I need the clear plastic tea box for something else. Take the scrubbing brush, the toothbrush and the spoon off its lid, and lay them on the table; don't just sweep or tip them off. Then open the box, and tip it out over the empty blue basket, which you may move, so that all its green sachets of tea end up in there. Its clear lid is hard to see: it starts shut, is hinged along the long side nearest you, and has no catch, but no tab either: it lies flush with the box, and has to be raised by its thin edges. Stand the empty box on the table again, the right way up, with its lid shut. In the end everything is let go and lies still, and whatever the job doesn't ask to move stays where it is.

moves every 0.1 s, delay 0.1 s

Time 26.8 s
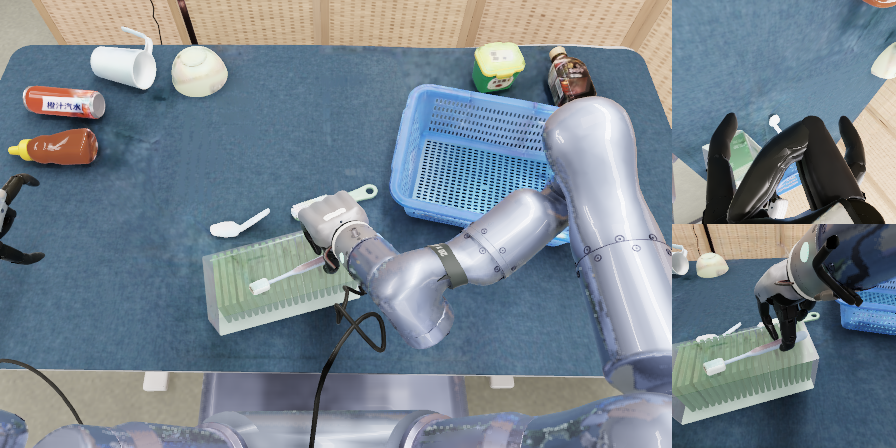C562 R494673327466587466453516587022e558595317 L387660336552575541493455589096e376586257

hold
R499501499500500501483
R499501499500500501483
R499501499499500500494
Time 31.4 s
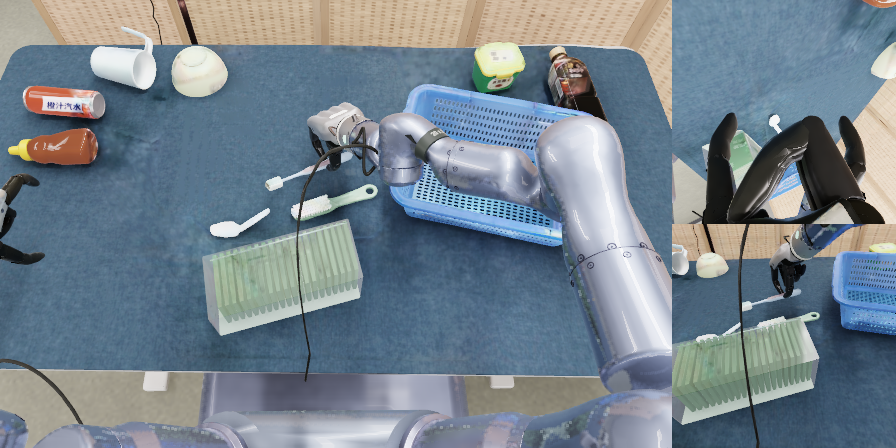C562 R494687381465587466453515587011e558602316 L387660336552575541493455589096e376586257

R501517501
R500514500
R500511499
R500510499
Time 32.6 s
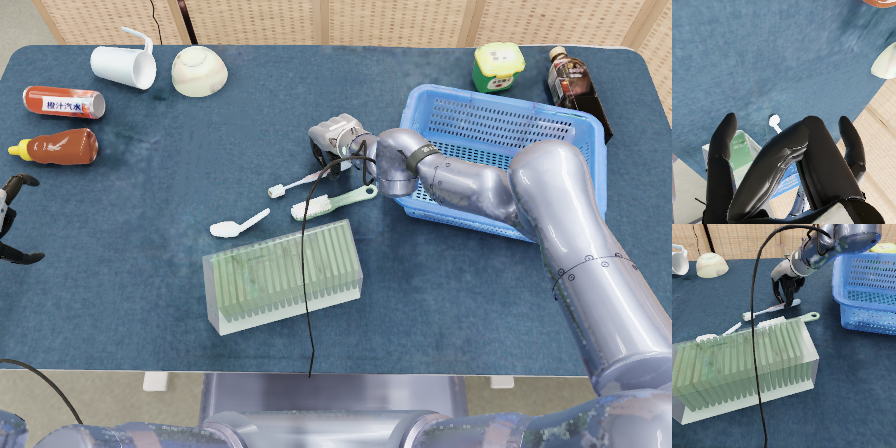C562 R495696382465587466453515587011e554608314 L387660336552575541493455589096e376586257

R500501499500500500510
hold
hold
hold
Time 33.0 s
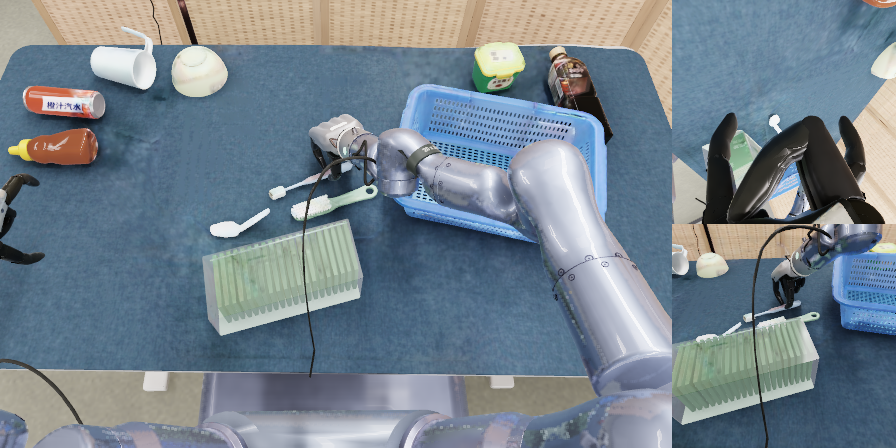C562 R495696383465587466453515587017e554608314 L387660336552575541493455589096e376586257

hold
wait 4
R500488499 L505501498495495496495
R500476499 L509502495490490492495
R502468502501500500505 L513500496488489490495
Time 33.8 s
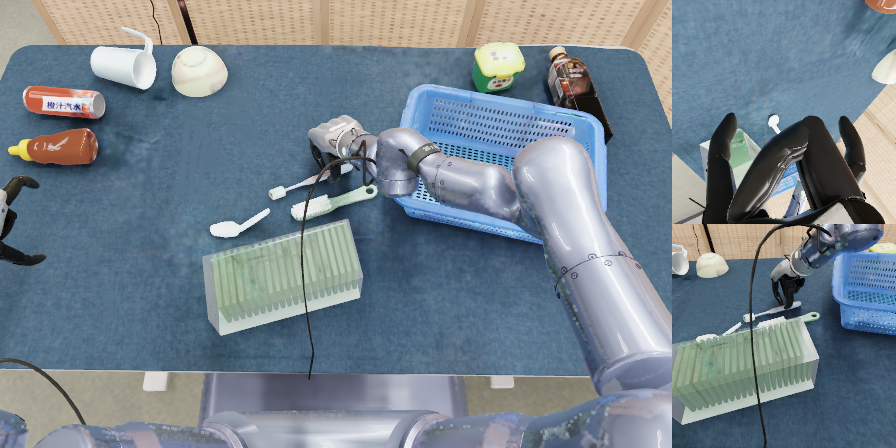C562 R494694381465587465453516587017e556606314 L388660336553575540487460591095e376584257

R503468501501499500505 L513500497488489490500
R505470494501498501508 L514500498489489490494
R508472489502498502508 L514500498489488490495
R512478484503496503513 L514500500489488490494
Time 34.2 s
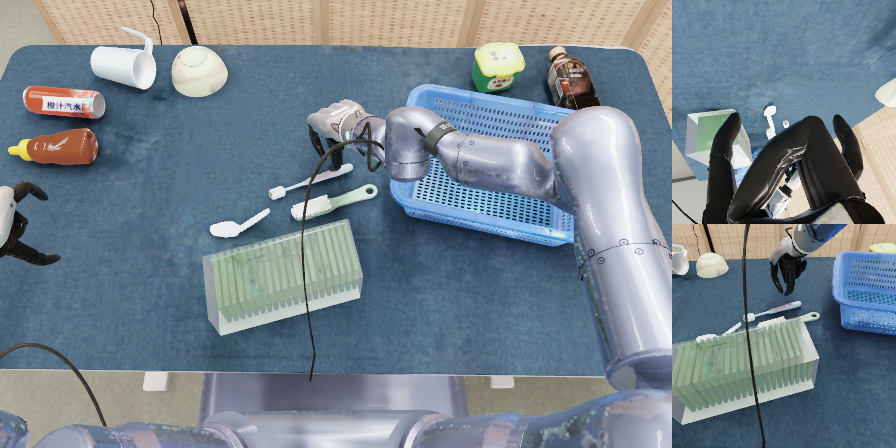C562 R495682379464586465451515586022e563598316 L392661334556574537466479592086e377576260

R514482481503495503511 L514499502489489490500
R516485479503495503515 L514499502489490490494
R516486479503495503512 L514499502489490490500
R517487478503496504515 L514499501489489491494
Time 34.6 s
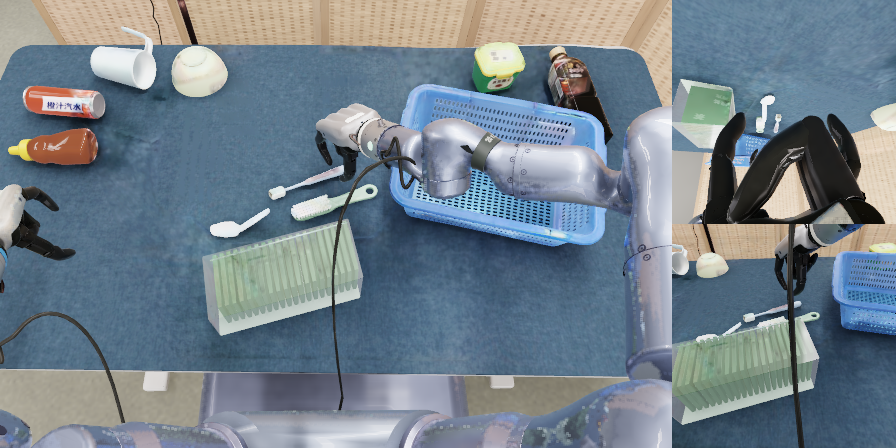C562 R500675369463586465444509582037e577596313 L397662333560572535449501586077e379569267

R517487477503496504512 L514499500488489491500
R516488477503495504515e532497483 L514499496489490490494
R516488477503495504512 L513499494489489491500
R516489476503494503515 L513500492489489491494
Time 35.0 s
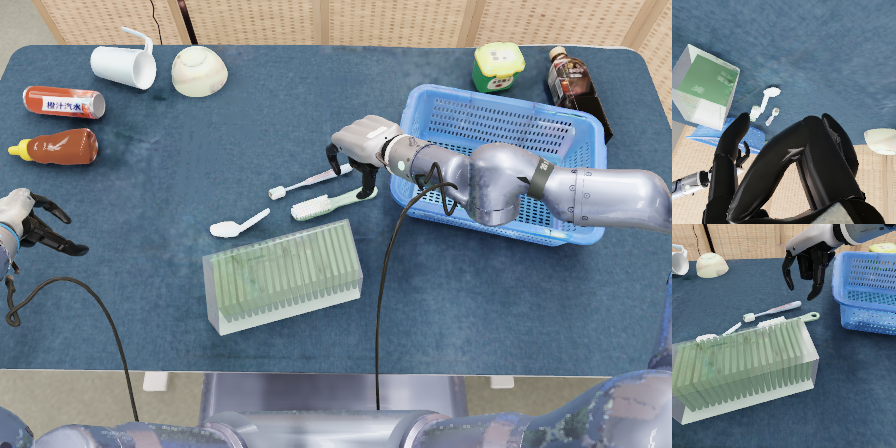C562 R505670359459584465438503578053e591596306 L402663331564569534437523574067e384561275

R515488476503494504512 L514499493489489490500
R515488476503494504515 L512499492489489491494
R516489476503495503512 L512499493490489491500
R515489476503495503515 L512499492490489491494
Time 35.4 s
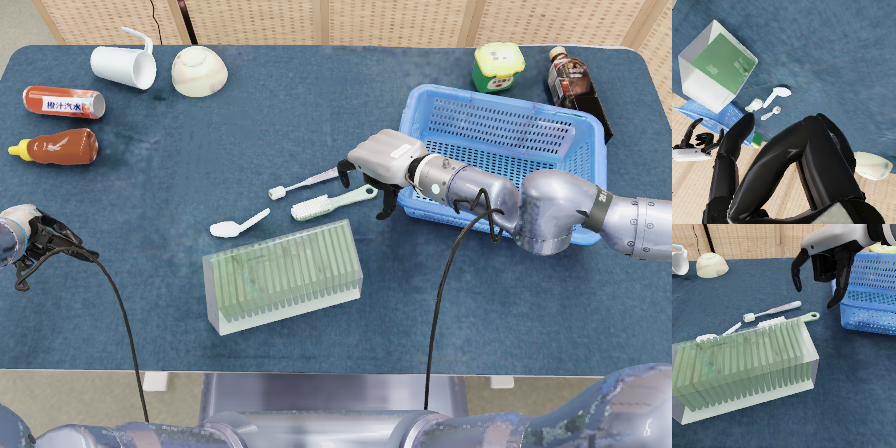C562 R511665348458583465431496573069e602597296 L407663327568566533430544557057e389553278

R515490476502495504512 L511499491489488490500
R516495476502494504513 L511500490489488490495
R517499477503494504510 L510500491490487491500
R517506479503495504509 L510500490489487491494
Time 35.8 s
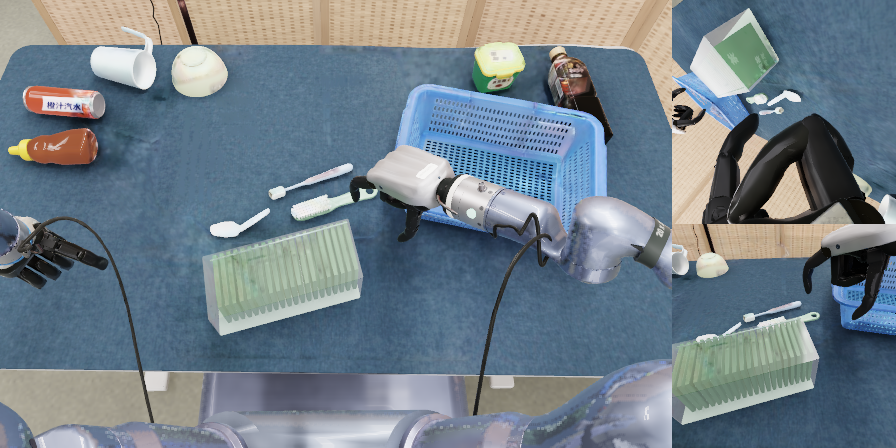C562 R516662338456582464426490567084e612598283 L412664322571562534430561536049e393549280

R517511481502495504506 L510500490489488491495
R515516484501496503505 L511501492490487491494
R514519488501496503500 L511502491489487491500
R508512493501498502500 L511502490488487490494
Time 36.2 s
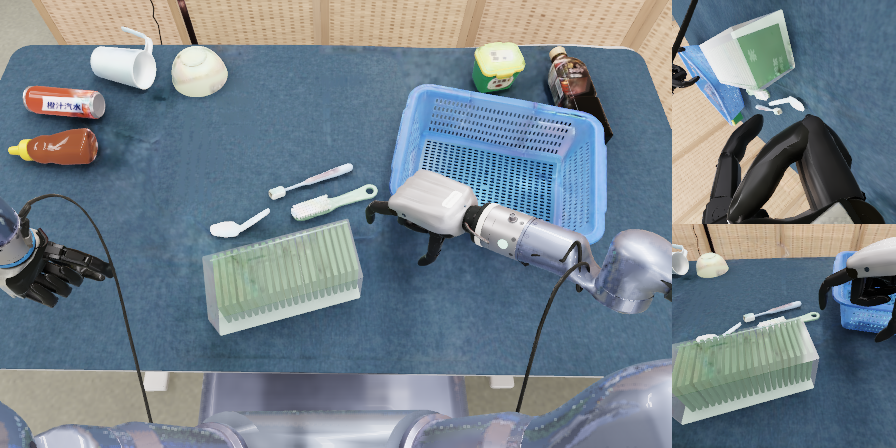C562 R523667331454581463422484561089e616604269 L416664317573558536434574513039e394549281

R503504498 L510502490488487490500
L510502491488487491494
L511503491488487491500
L512503492488488491495
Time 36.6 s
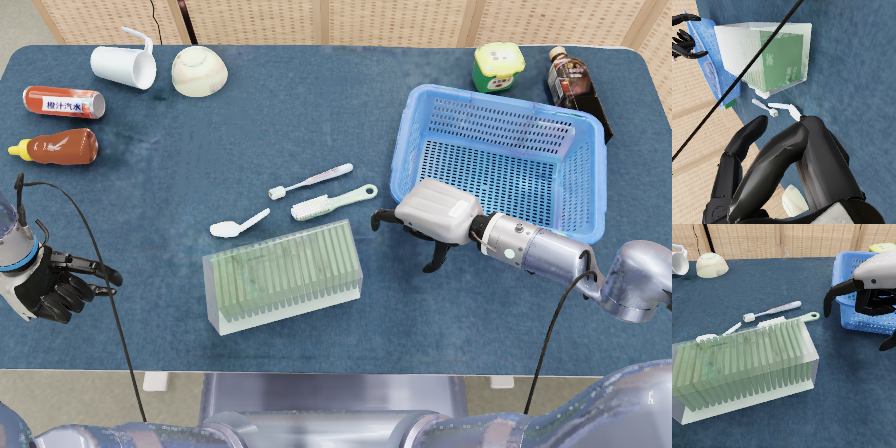C562 R524669330454581463422483561089e616607266 L421665313574554540445583488029e392554283

L512504492488488490500
L512505494488488490500
L513506494488487491500
L515506495488488491495
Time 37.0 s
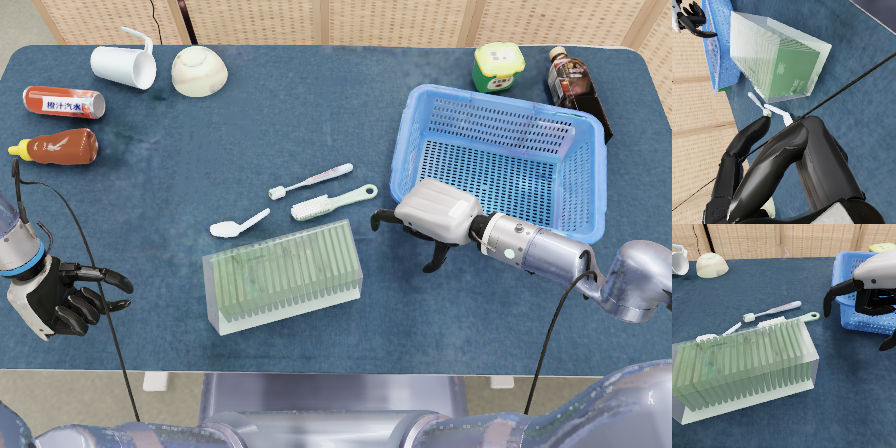C562 R524669330454581463422483560089e616607266 L426666310574551544461585466025e389562286

L516507496488488490495
L515508498489489491500
L514508498490490492500
L512506499492492494500
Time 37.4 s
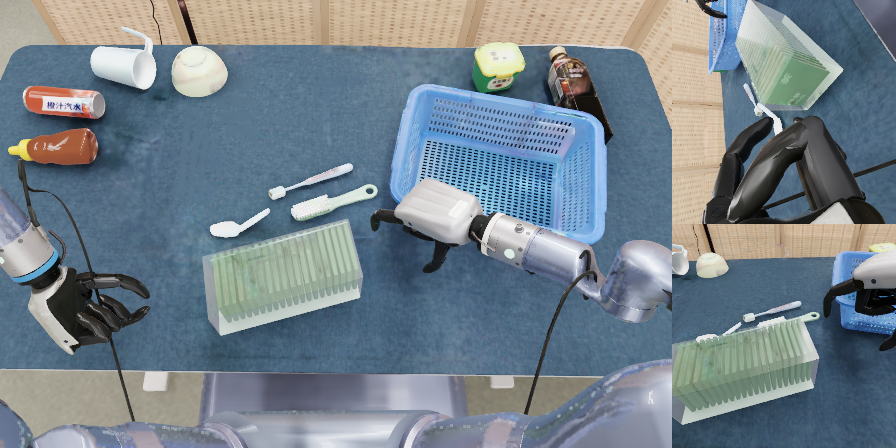C562 R524669330454581463422483560089e616607266 L431669309573549548479582447019e389572288

L509505499494494495500
L507504500495495496500
L507504500496496496500
L507504500496496496500
